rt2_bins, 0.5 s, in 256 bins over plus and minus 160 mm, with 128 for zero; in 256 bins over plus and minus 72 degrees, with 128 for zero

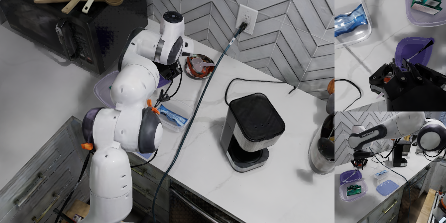R 705 172 56, 4 8 -100, 37 92 8, 34. Camera -156 -248 1237, 49 24 -84, 44 -90 0

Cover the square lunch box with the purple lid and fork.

0 128 128 128 128 128 128 158
